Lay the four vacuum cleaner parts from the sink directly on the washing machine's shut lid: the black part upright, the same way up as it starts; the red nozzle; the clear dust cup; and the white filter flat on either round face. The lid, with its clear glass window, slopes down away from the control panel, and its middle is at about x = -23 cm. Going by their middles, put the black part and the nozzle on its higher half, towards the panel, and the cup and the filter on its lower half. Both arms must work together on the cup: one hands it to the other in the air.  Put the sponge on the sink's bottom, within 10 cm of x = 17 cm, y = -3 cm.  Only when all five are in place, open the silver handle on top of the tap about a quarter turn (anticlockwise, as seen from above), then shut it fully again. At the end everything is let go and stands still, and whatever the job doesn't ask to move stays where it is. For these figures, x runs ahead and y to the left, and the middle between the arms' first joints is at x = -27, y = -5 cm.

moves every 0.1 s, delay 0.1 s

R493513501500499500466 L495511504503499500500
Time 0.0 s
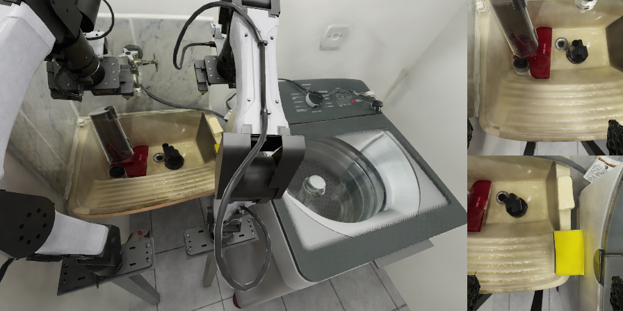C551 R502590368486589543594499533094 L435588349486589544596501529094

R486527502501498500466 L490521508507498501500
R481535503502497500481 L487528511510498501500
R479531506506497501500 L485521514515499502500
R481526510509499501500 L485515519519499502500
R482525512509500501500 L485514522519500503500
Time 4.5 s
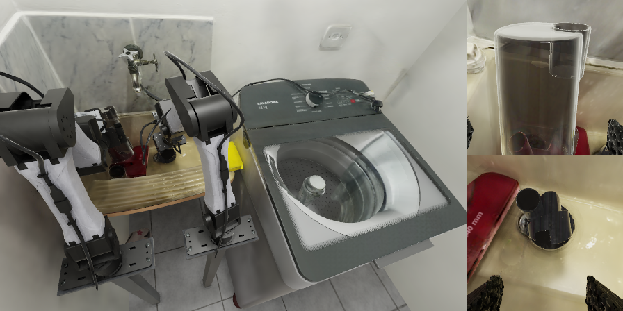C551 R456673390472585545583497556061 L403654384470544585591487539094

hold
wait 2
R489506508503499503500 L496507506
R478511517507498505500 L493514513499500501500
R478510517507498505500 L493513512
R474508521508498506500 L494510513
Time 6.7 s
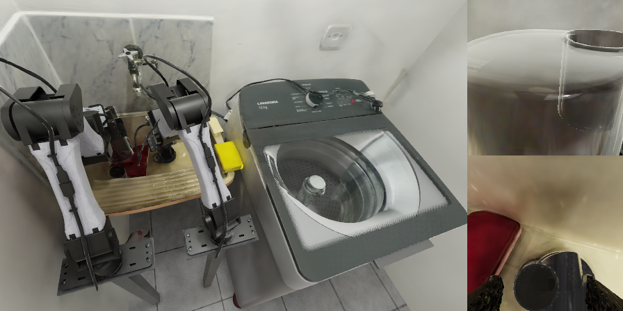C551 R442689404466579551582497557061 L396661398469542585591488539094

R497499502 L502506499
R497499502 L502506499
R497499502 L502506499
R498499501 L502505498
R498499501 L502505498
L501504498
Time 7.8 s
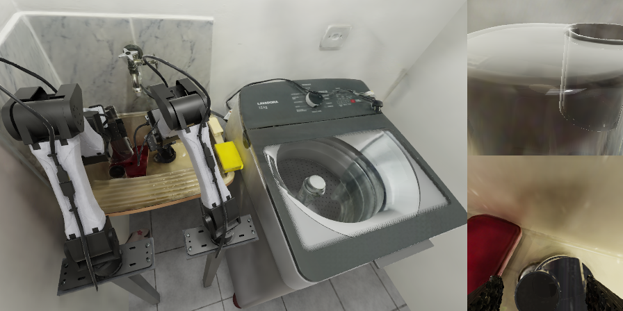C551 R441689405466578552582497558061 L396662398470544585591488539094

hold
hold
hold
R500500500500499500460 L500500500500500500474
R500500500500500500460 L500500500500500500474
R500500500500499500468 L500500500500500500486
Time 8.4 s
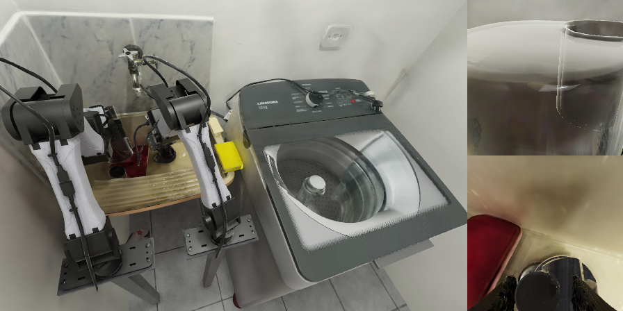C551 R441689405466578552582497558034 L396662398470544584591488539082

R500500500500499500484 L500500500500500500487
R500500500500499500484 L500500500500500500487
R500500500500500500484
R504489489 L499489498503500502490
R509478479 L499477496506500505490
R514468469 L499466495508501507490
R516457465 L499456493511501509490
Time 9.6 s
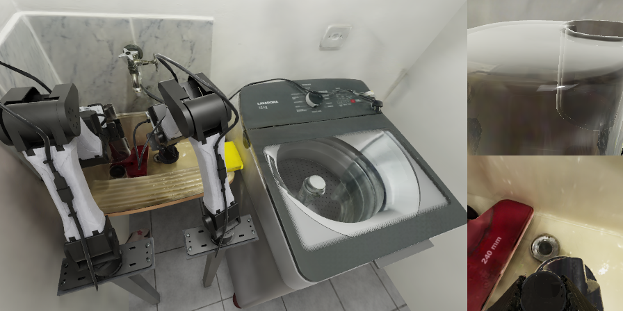C551 R449670391465577554582498557026 L398654393469540586593493537082

R534467473495511497490 L509420492518512510490
R544459466494513496490 L518414484516517509490
R535466475496511497490 L516427489514514508490
R538467475496512497490 L520432487512517507490
R543473471493514495490 L524441483508519505490
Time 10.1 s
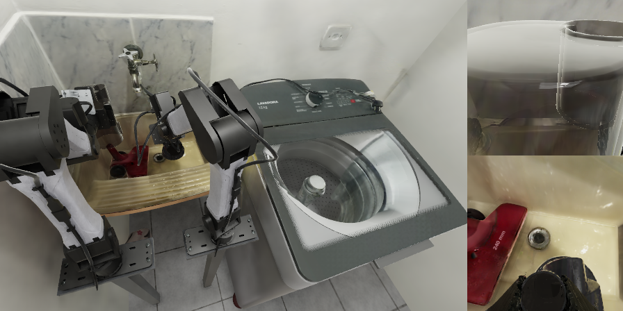C551 R456653384469576557587498549026 L400631390476524594597496526082

R544476470493513495490 L520455484505516504490
R539478476495512496490 L515463489506511504490
R532487480495510496490 L512479495505508503490
R527494482494508496490 L509488496503505502490
R523493485496507497490 L506485497504504503490
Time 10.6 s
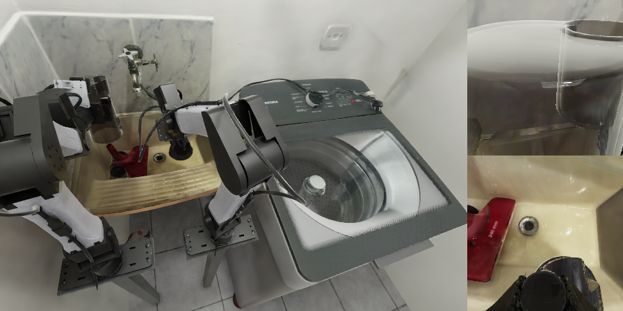C551 R465644378476579556591498541026 L404622387487522597599496514082

R520490489498507498490 L505483497505503503490
R518487492499506499490 L504483497505503503490
R517487493500506499490 L502484497505501503490
R517486494500506499490 L501488498504501502490
R515484495501506499490 L500493499503500501490
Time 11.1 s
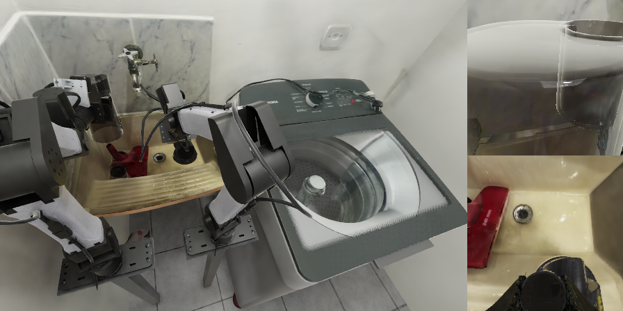C551 R469643374480582554593498538026 L406619387490520597599498511082

R513486496501505500490 L499495500
R511487498501505500490 L498496501
R509488499502504500490 L498495501
R509488500502504500490 L499497501
R508488500502504500490
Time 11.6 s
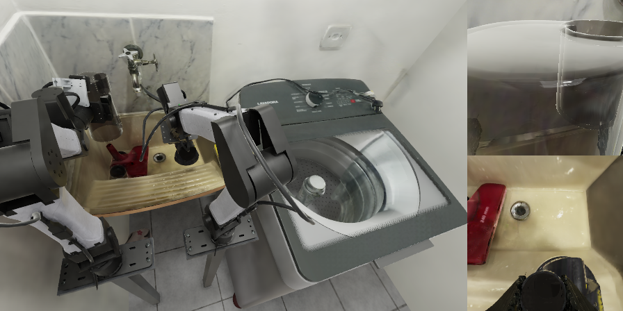C551 R470643373482583553593497536026 L406618386490518598599498510082

R508488500502504500490
R507489500502503500490
R505493500
R503498500
hold
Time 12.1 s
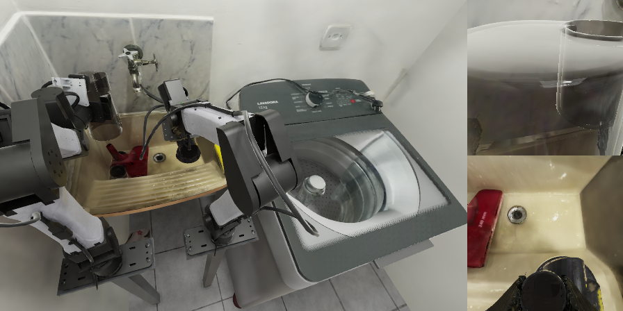C551 R472639373483581556594497533026 L406618387490517598599499510082

hold
hold
hold
R509489499500503501490 L504497494500503500490
R520478497500506501490 L509492488500506500490
R528468495501509501490 L514487482501509500490
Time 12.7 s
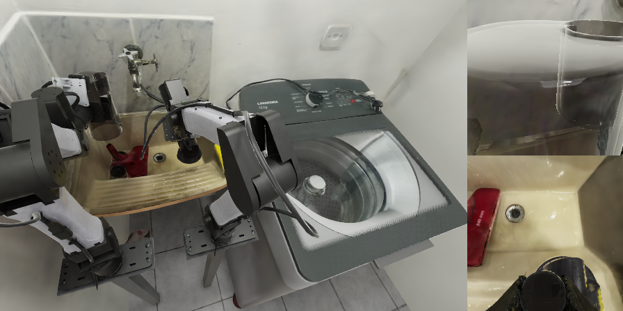C551 R474638373484582556595497531026 L406617386491517598600499510082

R521475494501506500490 L512488485501508500490
R521479492499506499490 L515491485499509499490
R524482490496506498490 L517497484497511498490
R530476490497508498490 L519498480497512498490
R522480491498506499490 L515499484497510498490
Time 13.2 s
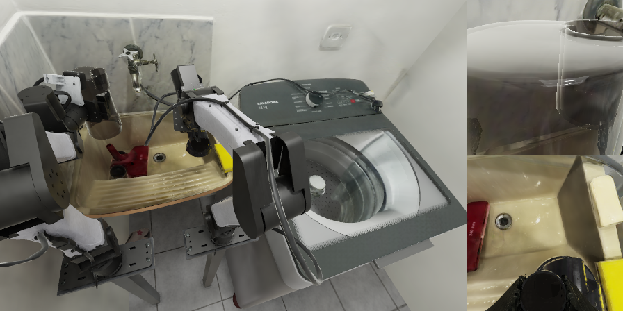C551 R483626373490580559598497521026 L409610381499512599600499501082

R522480490498506499490 L516500484497510498490
R524481489497507499490 L518500484496511498490
R530476489497508499490 L519499480496512498490
R522481491498506499490 L516500484496510498490
R522481491498505499490 L517502485496511498490
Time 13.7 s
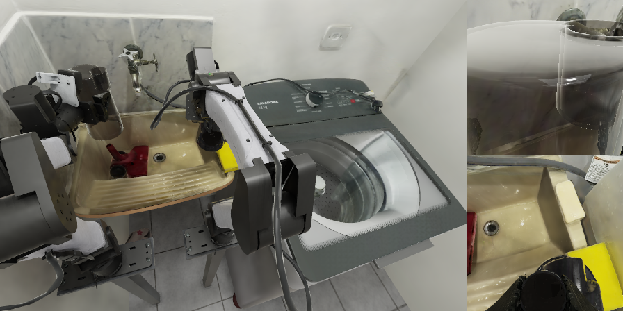C551 R494615372496579561600497509026 L414604375509509599600500491082

R524483490497505499490 L518504485495512498490
R531478491497507499490 L520502483495512498490
R520484492498504499490 L516503486496510498490
R519486492498503500490 L518503486496510497490
R523488491497503500490 L518505487495511497490
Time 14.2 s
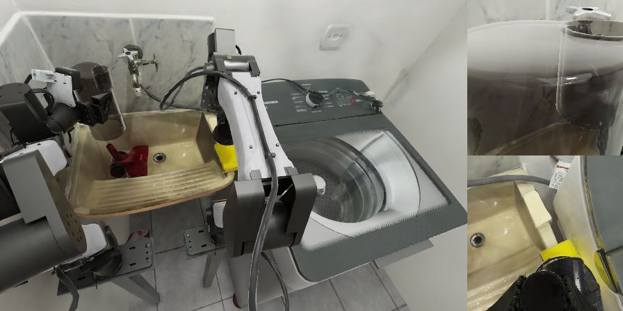C551 R505605370505579562600497496026 L419600371520508598598501480082

R531483493497505500490 L519503485495512497490
R519487495 L516504488495510497490
R517491497497500501490 L516503488496510497490
R520497498496501502490 L517502489496511497490
R529494499496503502490 L519500488496512497490
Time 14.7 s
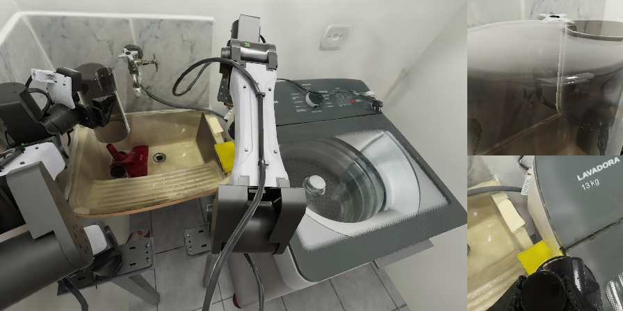C551 R518597368514578561598496483026 L424598367530507595595500470082

R518497501497500502490 L515501490496509497490
R517499504497499502490 L516500491496510497490
R521501505497500502490 L517499491496510498490
R531500507498502503490 L519497491496512497490
R521501507 L515497492497510498490
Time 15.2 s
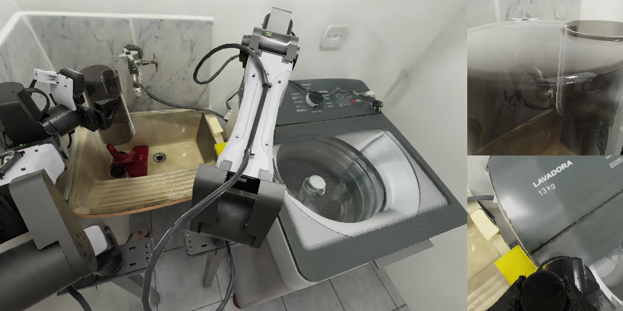C551 R532593367523579557595495469026 L429597364540507591592499460082

R519503508499499502490 L516495493498510498490
R522503510500499502490 L518493494498511498490
R531502512500502503490 L521491493498512498490
R523502512 L517492495498510498490
R523501514502499502490 L519491495498511498490
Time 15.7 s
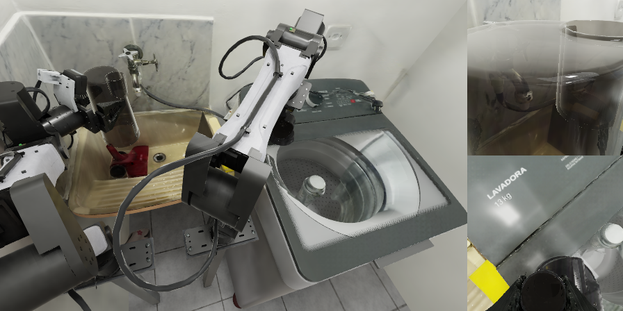C551 R546593367529580552590494458026 L434596362548506587587499452082

R526501515503500501490 L520492495497512498490
R535499516504502501490 L522491495497513498490
R527499517504500501490 L518493496497510498490
R527498519504500500490 L518495496497510497490
R531497520505501500490 L519496496496511497490
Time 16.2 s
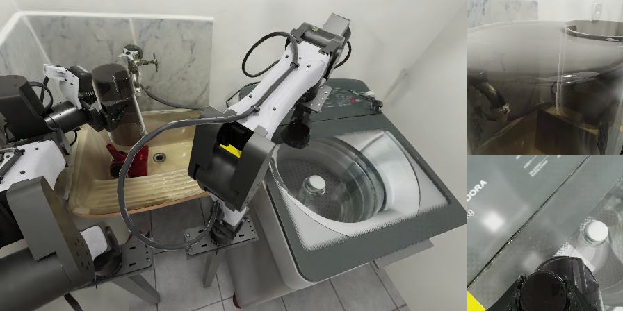C551 R559593367534581548586495449026 L440593361557505582582501443082

R540497520505503500490 L522494496497513497490
R531499518505501500490 L517494497497510497490
R530500519504501500490 L517495498496510497490
R532498519505501500490 L517495499496511497490
R542497520505504499490 L520494500497513497490
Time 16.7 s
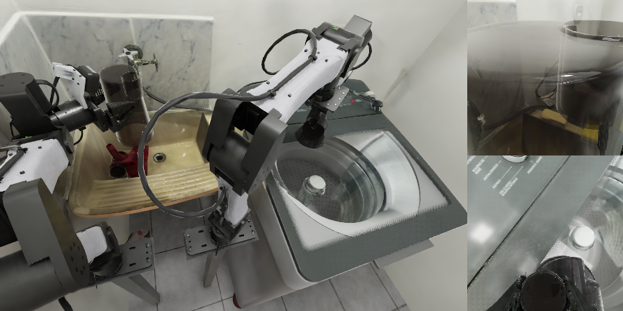C551 R572593369539581545580495440026 L446592360566504575575501434082

R532501517504502500490 L515496500496510497490
R532503518504502500490 L515497501496510497490
R535503517505503500490 L516495501496511498490
R544502517505505500490 L520495502497512498490
R535504516505504500490 L515497502496510498490
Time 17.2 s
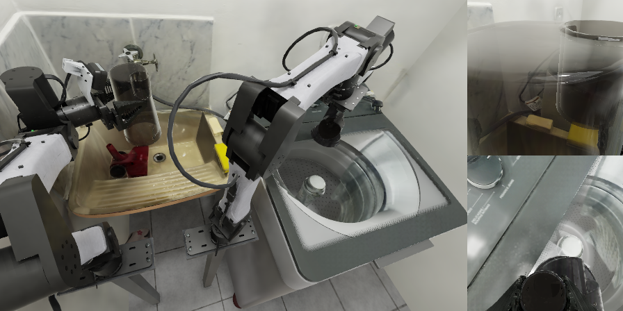C551 R585592371543580542574495433026 L452590360574503567567501426082

R535506517505503500490 L515499501496510497490
R536508517505504500490 L515497502496510497490
R545508518506505500490 L519496502496512497490
R535509517505504500490 L515495502497510498490
R535514517506503501490 L515495502497510498490
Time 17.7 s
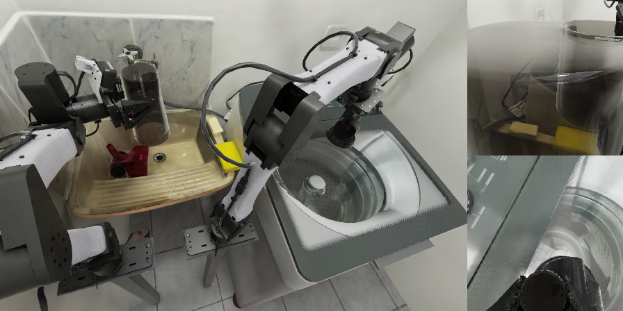C551 R600594373547579539568496427026 L458589360581503559559500419082

R536516517506503501490 L516496502497510498490
R542516517507504500490 L518496502496511498490
R536516516507503500490 L514497503496509498490
R528517517507501500490 L508497503496506498490
R524515517507500500490 L504499503496504498490
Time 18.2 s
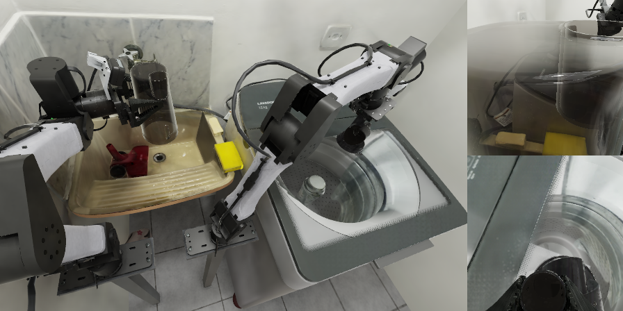C551 R612600373549580536561498421026 L463588360586502550550501414082

R523514518507499499490 L503499502495503499490
R522516517506499500490 L503500502495502499490
R518515517506498500490 L502501503494502499490
R514511517506498500490 L502502502494502498490
R510510517506497500490 L502503502494502498490
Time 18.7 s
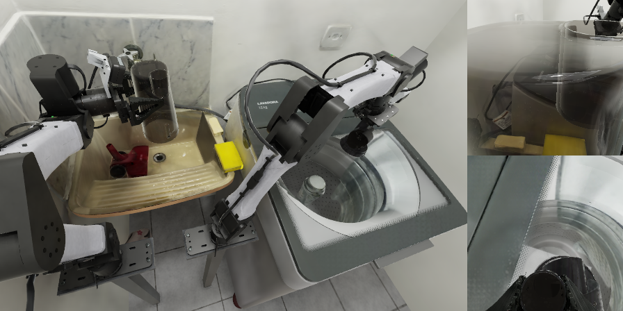C551 R618604374550579535558499419026 L464587360587501549549502413082

R508512516506497500490 L501505502494501498490
R507515516505496500490 L501504501495501499490
R505520514505496501490 L500503501496500499490
R503523513504496502490
R502520512503496502490
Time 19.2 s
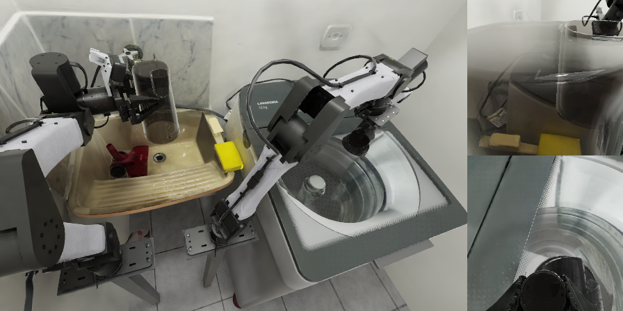C551 R620605375552577537558500418026 L464587361588502548548498412082

R502512512504496501490
R502510513504496501490
R501510512504496501490
R501511512504496502490
R501511510503497502490
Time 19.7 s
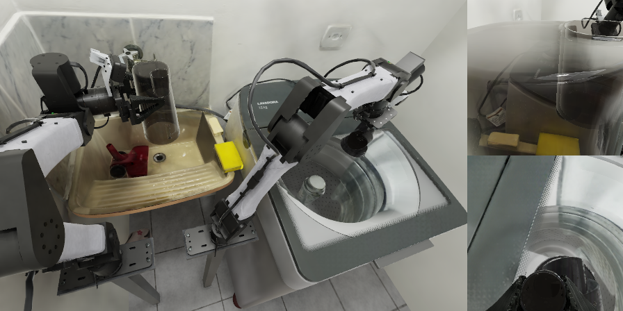C551 R620607376551577538559501419026 L464588361588502548548497412082

R501509508502498502490
R501508505
R500507502
R499504500
R499504499
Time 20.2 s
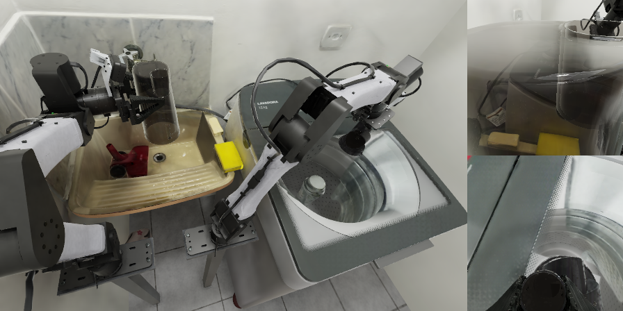C551 R620608379550576541560504420026 L464588361588502548548497412082

R499504499
R499504499
R499504499
R499503499
R499503499
R499503499
R499503499
R499503499
R499503499
R499503499499500501540
R499503499499500501540
R499502499499500500540
R498498499500500500530
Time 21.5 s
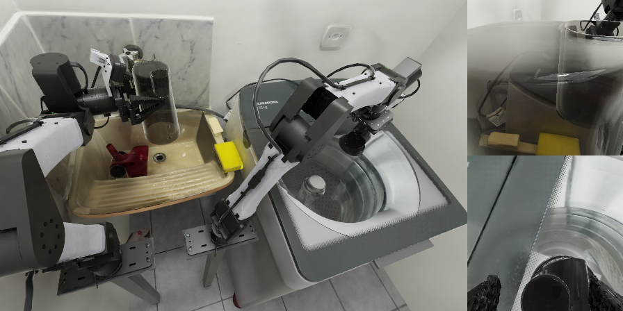C551 R621610379549577541560504420067 L464588361588502548548497412082

R498495498500500499524
R498494499500500499509
R498495499
R498495499
R499495498
R490481492
R482467486
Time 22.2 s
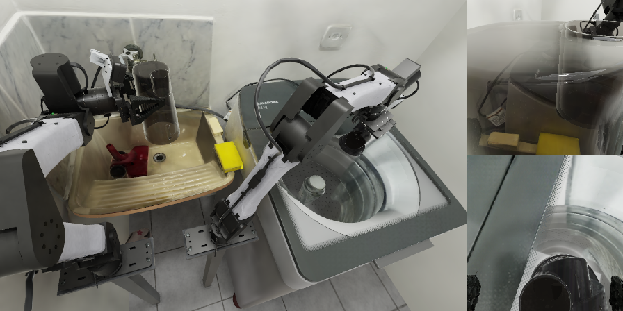C551 R620611379548578541560504420093 L464588360588502548548497412082

R467455481502497496500
R457444479504495493500
R452450480505493491500
R453463485505492491500
R456478491504490492500
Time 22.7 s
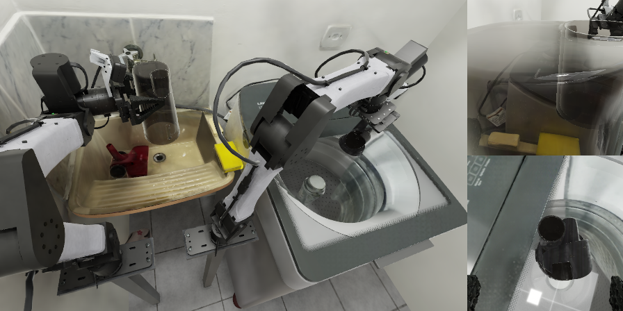C551 R607597370551575543561504421093 L464588360588502548548497412082

R471486500504491493500
R474481504506490491500
R472476503507490489500
R463472500508489488500
R472471502508490488500
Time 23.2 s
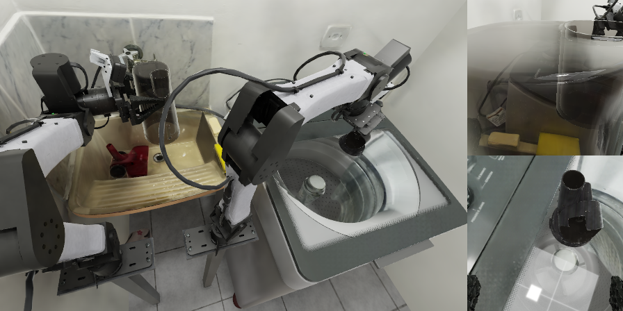C551 R593595365549573547567503426093 L464588360588502548548497412082

R472470502509489488500
R471475502508488489500
R463478501508486489500
R471477503508488490500
R470475503509487490500
